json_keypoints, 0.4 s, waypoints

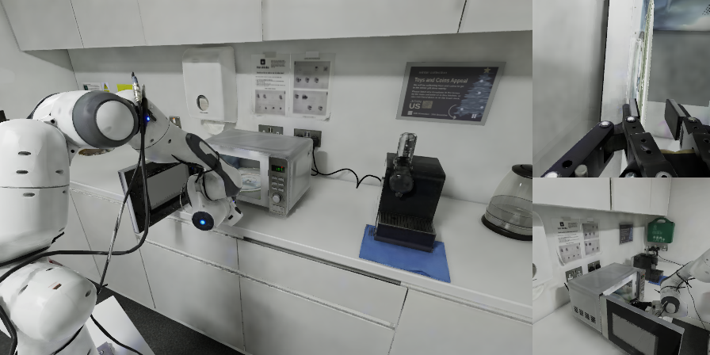R 681 225 67, 83 52 -20, 16 12 98, 31. Camera 38 -539 580, 67 61 -42, 67 -74 -1
{"arm": {"points": [581.2, 162.5, 90.9, 676.5, 221.8, 41.5, 684.8, 228.1, 91.5]}}

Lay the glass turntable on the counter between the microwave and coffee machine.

{"arm": {"points": [587.7, 166.3, 85.8, 681.9, 225.2, 33.7, 691.6, 231.6, 84.0]}}
